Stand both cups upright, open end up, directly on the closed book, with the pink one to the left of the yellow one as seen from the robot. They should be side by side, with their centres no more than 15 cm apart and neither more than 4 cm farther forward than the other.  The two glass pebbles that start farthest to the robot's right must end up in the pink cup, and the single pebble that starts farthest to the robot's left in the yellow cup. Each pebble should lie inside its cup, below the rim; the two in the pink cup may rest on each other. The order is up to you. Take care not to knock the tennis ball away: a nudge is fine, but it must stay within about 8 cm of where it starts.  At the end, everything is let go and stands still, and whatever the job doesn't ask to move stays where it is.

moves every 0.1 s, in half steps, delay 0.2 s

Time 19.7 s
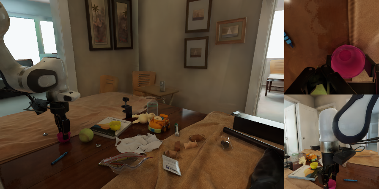C515 R410597421501600499433501574058e381452339

R575390569502474502490
R601434588502470500490
R618470601499468496490
R623498610497466496490
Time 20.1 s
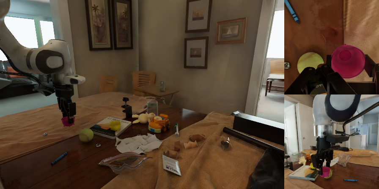C515 R417579429499600501426498567058e385450336

R619514621497466496490
R613526623497466496490
R607530622498466498490e552600610
R590544607498466498490e556600597
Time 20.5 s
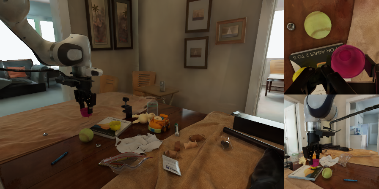C515 R435577443500600501418499557058e389457346

R578558595498466500490
R556568571498466500490
R539572556500466500490
R522564541500466500490
